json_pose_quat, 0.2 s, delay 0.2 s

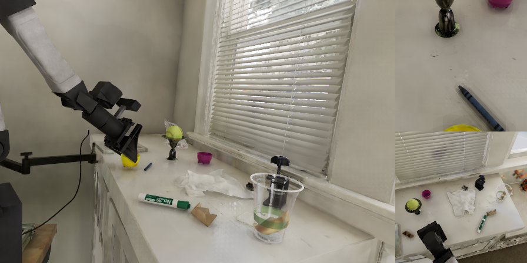R 371 46 35, 81 3 -58, 3 -100 0, 56. Camera -34 -647 248, 71 69 -14, 71 -70 10
{"arm": {"position": [0.371, 0.046, 0.035], "rotation": [0.006, -0.890, -0.016, -0.456], "gripper": 0.056}}

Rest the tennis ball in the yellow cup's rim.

{"arm": {"position": [0.370, 0.046, 0.037], "rotation": [0.007, -0.889, -0.016, -0.458], "gripper": 0.074}}
